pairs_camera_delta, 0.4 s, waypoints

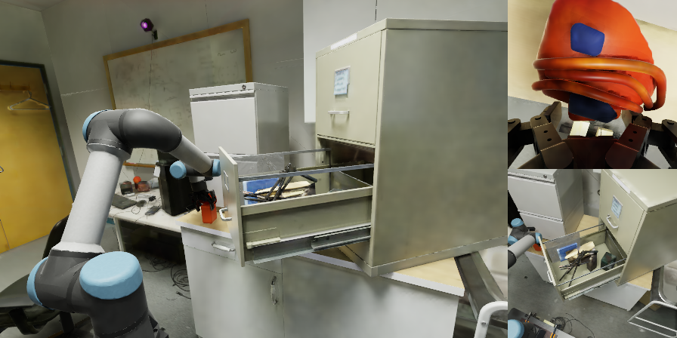R -249 203 1259, 20 95 23, 95 -13 -29, 70. Camera 563, -6 -97 -23

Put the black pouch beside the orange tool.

position x=+36 y=-121 z=-63 rotation rx=-2.7 ry=+4.3 rz=-1.7 grip=+2
